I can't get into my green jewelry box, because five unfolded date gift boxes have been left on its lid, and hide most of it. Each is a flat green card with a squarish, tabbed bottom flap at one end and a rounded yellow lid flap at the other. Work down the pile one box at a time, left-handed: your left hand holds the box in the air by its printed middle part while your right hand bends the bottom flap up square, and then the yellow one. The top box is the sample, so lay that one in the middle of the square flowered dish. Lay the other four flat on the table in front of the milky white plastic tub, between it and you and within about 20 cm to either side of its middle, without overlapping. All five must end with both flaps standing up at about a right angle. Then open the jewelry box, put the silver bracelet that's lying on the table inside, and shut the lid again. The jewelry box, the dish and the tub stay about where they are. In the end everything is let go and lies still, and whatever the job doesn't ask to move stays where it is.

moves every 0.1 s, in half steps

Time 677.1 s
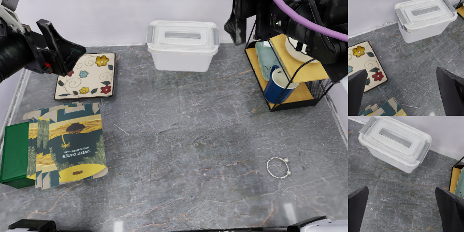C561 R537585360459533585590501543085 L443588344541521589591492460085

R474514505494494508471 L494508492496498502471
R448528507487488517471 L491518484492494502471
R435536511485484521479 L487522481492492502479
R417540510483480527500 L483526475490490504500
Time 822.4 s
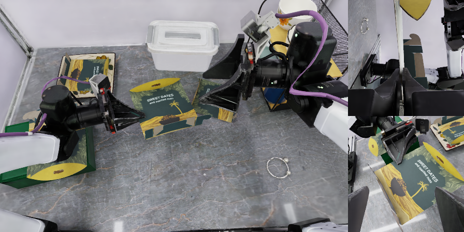C561 R515603328401507513515533593084 L480629325593511536508401509001

R540512500444522499500 L503536554491444514499
R538512496444522501500 L501536554489442513499
R538516494442522503500 L499534554489442513499
R538520494440524503500 L497532556489440512499
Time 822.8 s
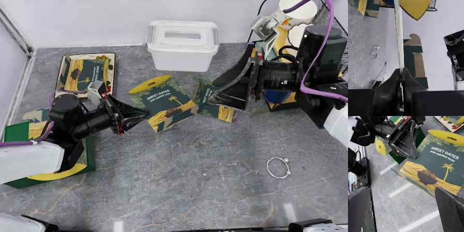C561 R520604326403511520522555581084 L482634330580520557513402516001

R538524492438524503500 L495530558489440512499
R537524490440524503500 L493532558490438510499
R535524490440522505500 L491530558490438510499
R535524488440524505500 L489532556490438510499
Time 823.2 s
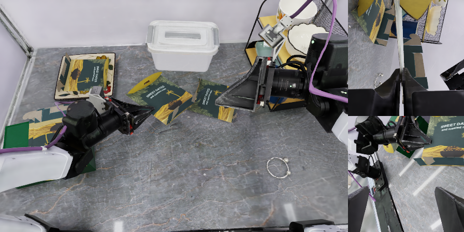C561 R524607324405515526528574561084 L484639336562527574515404523001

R535522488440524507500 L487534555488436509499
R535520488440524507500 L487536557488436509499
R533518486440524507500 L487538561488436509499
R531518487442524507500 L489532568490436510499
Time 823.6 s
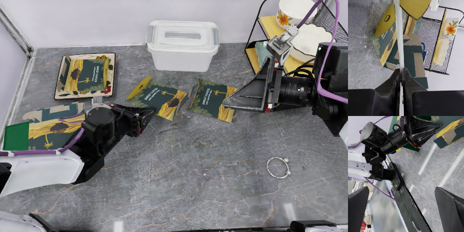C561 R528609321407520530531586540084 L484645339543535583515406532001

R522516491456518506500 L492522576496444506499
R516510497470512505500 L496520578498452504499
R510506502484508503500 L496532574500466502499
R508504506490506502500 L499538562500476500499
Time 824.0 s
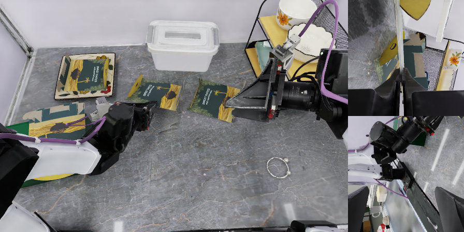C561 R530610319408523532531592523084 L484650347522540589513408538001

R508502508494506502500 L502530548502486496499
R508502508496506500500 L508518538506490492499
R506502508 L510500537511492488499
R504502506 L510494537513494489499
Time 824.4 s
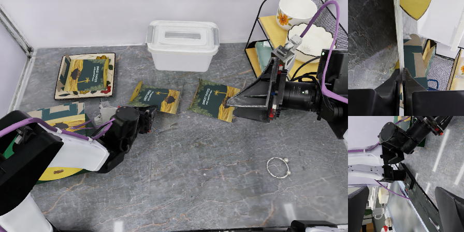C561 R531611320409524533531593520084 L484659349518544588514410542001

L508496532512494491499
L509500530510494492499
L507502528508494492499
L505506526508494494499
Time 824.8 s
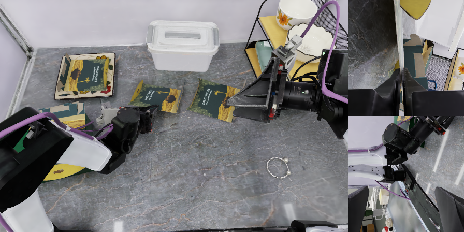C561 R531611320409524534532593519084 L485661351518541589512409540001

L505510524506496494499
L503510522504496496499
L503506522504496498499
L501506520
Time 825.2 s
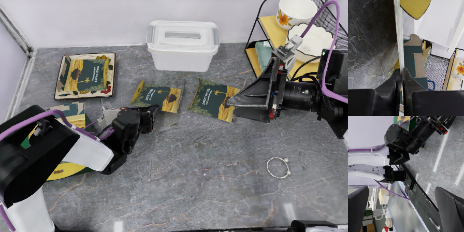C561 R531611320409524534532593519084 L485661351518540590511408538001

L501506520
L501504520
L501504520
L501504516
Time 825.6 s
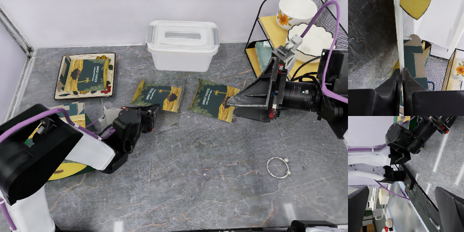C561 R531611320409524534532593519084 L486662352518539590510408538001

L497502512
L496502506
L496500504
L496502502
L496502502
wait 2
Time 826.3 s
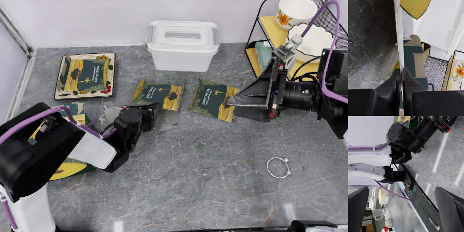C561 R531611320409524534532593520084 L486662353518538591510408537001

R500500500500498500471 L498506502486500503540
R500500500500498500471 L500510504474500505540
R500500498500498500480 L502510504462500506540
L508500498458502504528
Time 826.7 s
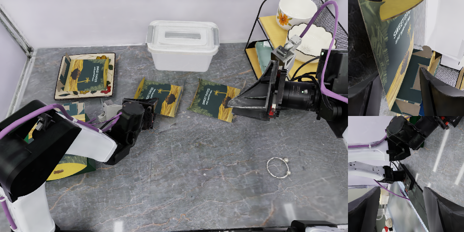C561 R531611320409524534532593519056 L484665356512549586514413548047

R500496498 L512494491456504500524
R500496498 L513498487452504500513
R500496496 L509508474454504500500
R500496498 L508510464456504500500
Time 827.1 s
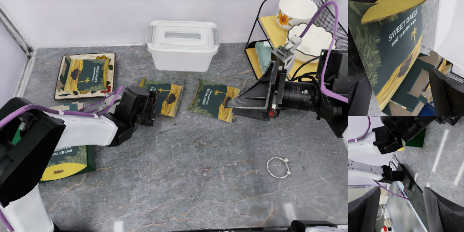C561 R531611320409524534532593520056 L484666358510565576516424563066

R500496498 L504500452468504496500
R498494498 L505488446478504495500
R498494498 L505460448486504493500
R498494500 L506438450492504492500
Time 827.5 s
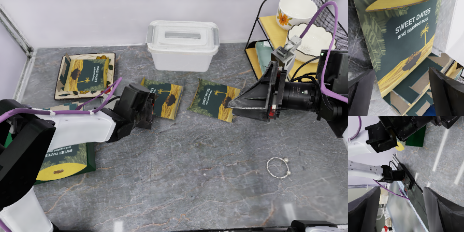C561 R531612320409524533532593519056 L483665355508572569518430570066

R498494500 L504418452494506494500
R498494500 L500406456494508496500
R500494500 L500426462492508498500
R496494502 L486432467494516508500
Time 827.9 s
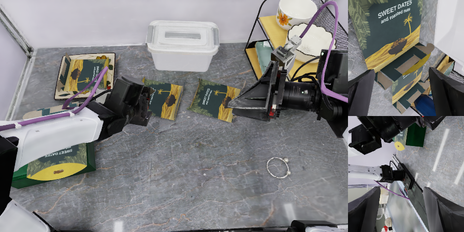C561 R531611320409524533532593520056 L481653352508571569518430570066

R494496504 L469436468495524518500
R494498504 L469450470495522516500
R477500515496494502500 L455444472497526520500
R458502530492490502500 L454444468497530524500
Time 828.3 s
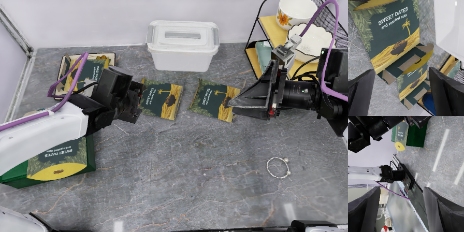C561 R530611321408524532531593520056 L474647350505573568530434569066

R456502532492490502500 L460454468497530522500
R442508535492490502500 L458450466499530522500
R436508539492490502500 L462452462499532522500
R424508546492488502500 L458454460497532524500
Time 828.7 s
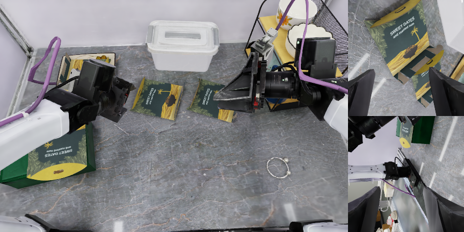C561 R522612325405524522528595517056 L465643347502574567545440566066

R416516548492488502500 L454450460499532524500
R414522546492492500500 L454450458499534524500
R414524542492492500500 L452452454497534524500
R412524540492494500500 L450456452497534524500
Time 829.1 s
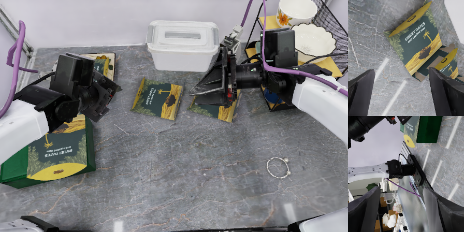C561 R509615330404524511525596513056 L455637344499575566560447560066

R410526536494494500500 L450460452497534524500
R410528532494494500500 L448466449497534522500
R409530524494494498500 L444476451495532522500
R407532522494494498500 L438484453495530522500
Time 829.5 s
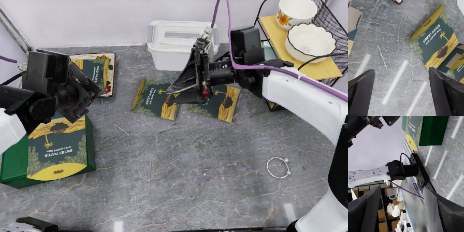C561 R495620333403524502524596510056 L443633339495575566572457554066

R407534518494496498500 L436494453495530522500
R407538512494496500500 L434502451493530520500
R410540506494496500500 L435512445491530520500
R410540504494496500500 L435524441489530521500
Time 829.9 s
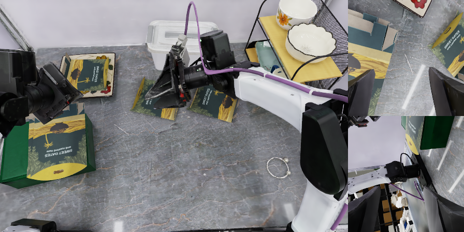C561 R484625333403524495524597507056 L430631336491574567580465550066

R436526507 L464528448489526513500
R436526505498500500500 L468528448489528513500
R432530499498500498500 L465526446491528514500
R416536496498498500500 L449528439491528516500
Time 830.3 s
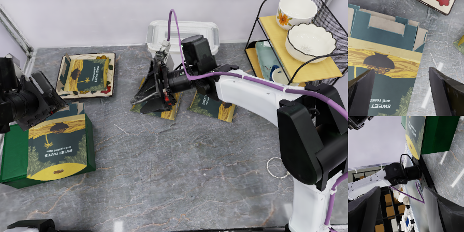C561 R473630331404524489524597505056 L418633330486576564587478545066

R434534497 L468522448492524510500
R433538487496500498500 L474522449491526512500
R434536489496500498500 L475524447491530512500
R426534490498500500500 L463530438491528514500
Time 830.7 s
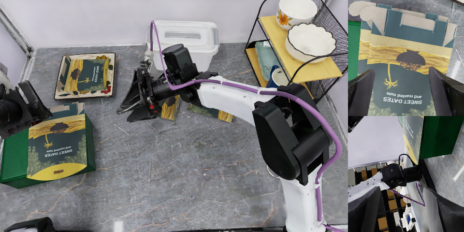C561 R464635328404524483524597503056 L410634325483576563591486540066

R440532495 L475524447494524510500
R445532487498502498500 L490522455494526508500
R452526490498502498500 L500522462494526506500
R454520496 L498526462494524504500
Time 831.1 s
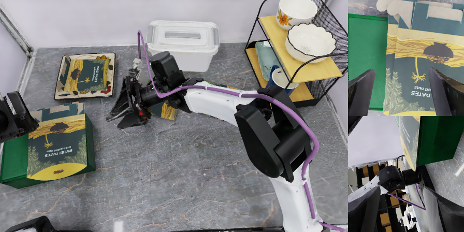C561 R456640325405525479525597501056 L401636318480576562594497535066

R458520496500502500500 L502524462496522502500
R464520494 L508522468496520500500
R468518496 L513520475498518498500
R472516497 L515520479498516496500
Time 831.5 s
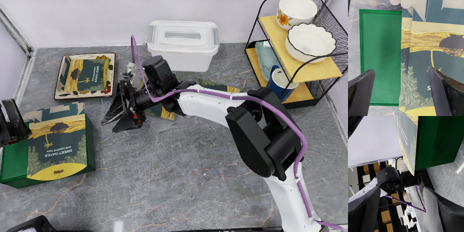C561 R453643323406524477525597500056 L397637314478576561595503530066

R472514499502504500500 L517522479498516496500
R470514499 L517520479498514496500
R470516499 L517520481498514496500
R476514499 L521518485498512492500
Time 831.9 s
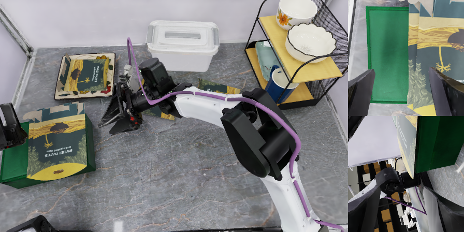C561 R451644322406524476525597500056 L395637312477576561596506528066

R480510501 L525520489498512490500
R484506505502506500500 L528520491498510490500
R486506507502506500500 L530518493501510488500
R486506507502506500500 L530518493501508488500
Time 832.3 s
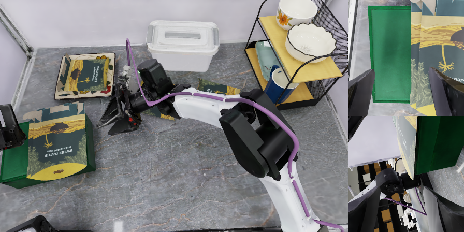C561 R450644322406524477525597500056 L395637311478576561596507527066

R488506505 L530518493501508488500
R492504502 L526516493500508490500
R496500502 L520508497500506492500
L512502501
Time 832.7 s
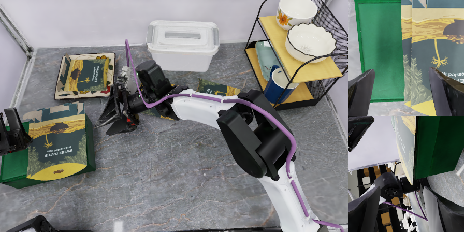C561 R448645322405524478525597500056 L397639310482577562597503524066

L506500502
hold
hold
hold
hold
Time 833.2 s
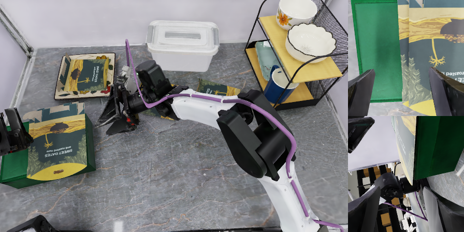C561 R448645322405524479525597500056 L398639310484577562597502523066

L502520502500500502460
L504536502500500502460
L502538504500500502460
L498530508504500502473
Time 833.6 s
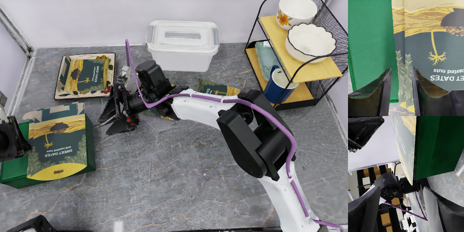C561 R448645322405524479525597500056 L400645309486579559598500522016

L489516515508498504477
L489516517508498506492
L491516516508498504500
L491514516508498504500
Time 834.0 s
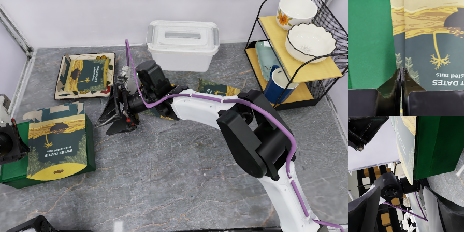C561 R448645322405524479525597500056 L400648309486579560598501522000

L491514514508498504500
L491508514506498504500
L491508514506498504500
L489510513506498504500
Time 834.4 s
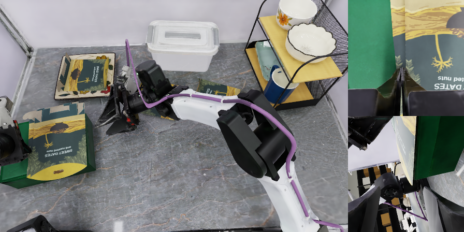C561 R448645322405524479525597500056 L400650309486578561598501522000

L491510512506498504500
L491508512
L491502512504498504500
L491500512504498504500
L491500512504498504500
L491500512504498504500
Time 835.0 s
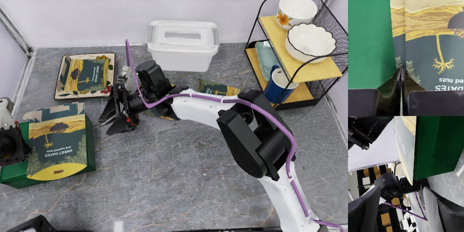C561 R448645322405524479525597500056 L400651309486578561598501522000

L491500512504498504500
L492502510
L494502506
L494502506
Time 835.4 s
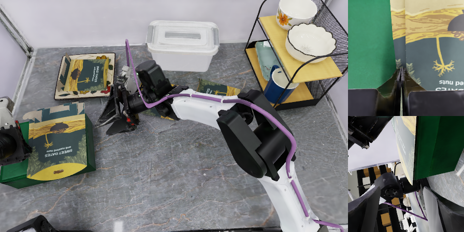C561 R448645322405524479525597500056 L400651310485578561598501521000

L494500506
L496500502502498502540
L498498500502498502540
R498500500 L500498498502498500540
R498502500 L504498494500498498511
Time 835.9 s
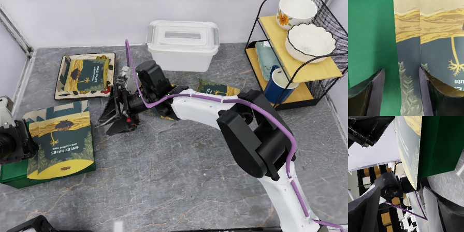C561 R448645322405524478525597500056 L399651311483576562597503522044

R494508502500500508500 L506486494500498498508
R490516504497502514500 L506476494
R482528505495502524500 L516452493502504498500
R476542505491504530500 L522428491504508498500
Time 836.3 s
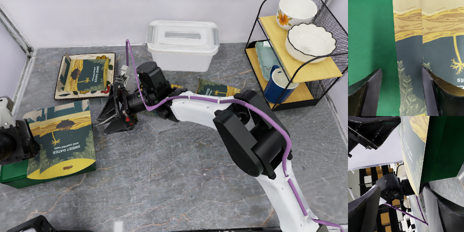C561 R447646324404518479518598501056 L399650310484577562598503522048

R472542499489504525500 L539404490510518498500
R468530492491502522500 L547398490514522501500
R469506488495502518500 L553412485512524499500
R468488490499502514500 L553432483508524498500
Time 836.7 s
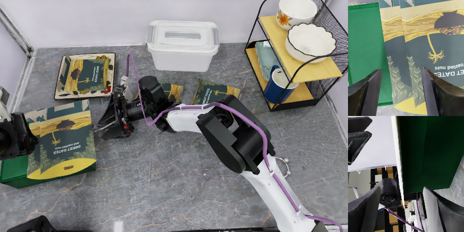C561 R443653323403510479512599495056 L404639311487572569599503515048

R470484497501502512500 L545444482506522498500
R474484505502504508500 L537450484504520498500
R476490507502506506500 L531452485506516498500
R480498505500506504500 L527452489506514500500
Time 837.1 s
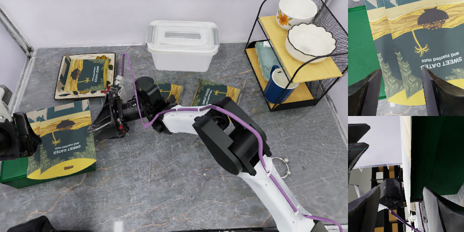C561 R440651321403507477508600496056 L409634309494570571600502507048

R480502505500506502500 L525456489506514500500
R482502505498506502500 L523456489506514500500
R482502507498508502500 L518456491506512500500
R482500507498508502500 L520456491506512500500
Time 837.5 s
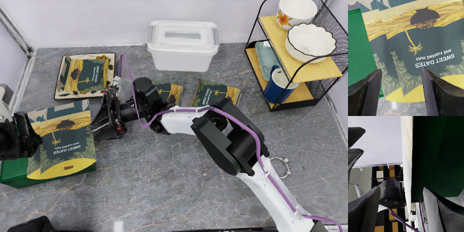C561 R439651321403506476508600496056 L411632309497569573600502503048

R484502509500508502500 L518460491506510500500
R486502509500508502500 L514466491504508500500
R488502509500508502500 L510470492504506500500
R488502509500508502500 L508470492504506500500
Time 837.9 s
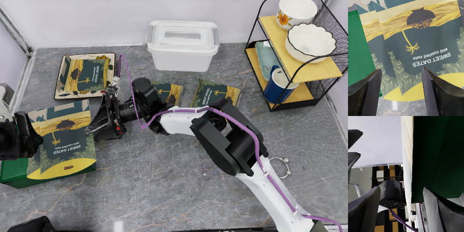C561 R438651320403506476507600496056 L412631308498568573600502502048

R488502509500508502500 L508470494504506500500
R490502508500506502500 L508470494504506500500
R494500506 L506474494504504500500
R498496504 L504486494
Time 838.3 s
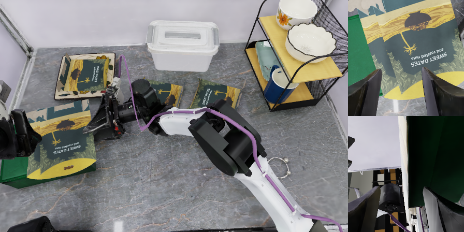C561 R437652321402506479507600495056 L413627308499567575600502500048

R500494504 L504498494
R500496502 L502502498
hold
hold
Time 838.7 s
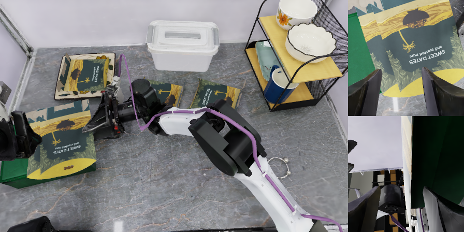C561 R437652322402505479506600496056 L413627307500567574600501499048

hold
hold
hold
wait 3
R500500500500500498460
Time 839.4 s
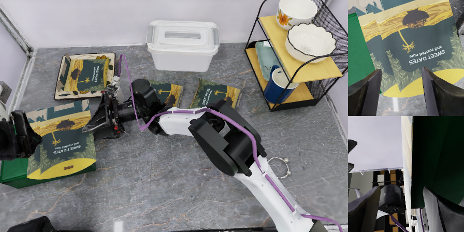C561 R437652322402505479506600496050 L413627307500567574600501499048

R500500500500500498460
R500500500500500498460
R500500500500500498482
R500500500500500498489
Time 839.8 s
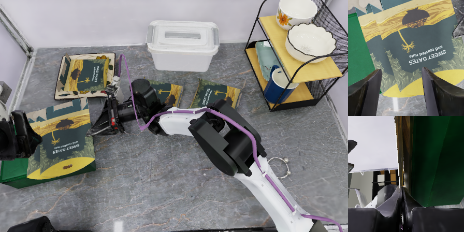C561 R437652322402505479506600496002 L413627307500567574600501499048

hold
hold
hold
hold
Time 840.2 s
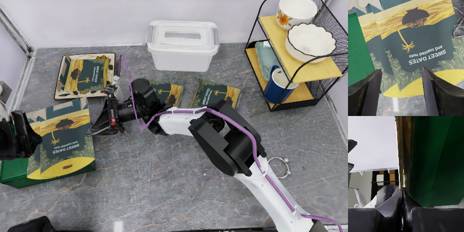C561 R436652322402505479506600497002 L413627307500567574600501499048

hold
hold
hold
R508480498 L517498525505502486508
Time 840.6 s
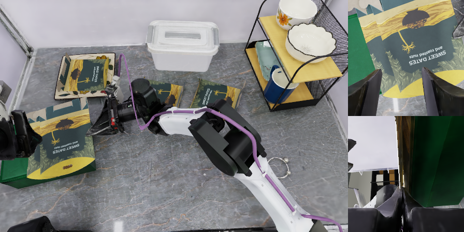C561 R436652322402505479506600497002 L413627308500567574600501499049

R514460501 L536498548509504470508
R514460499 L536496546509504470506
R538452496500504502499 L549496554510506460500
R564446495502506506499 L561492557512508455500
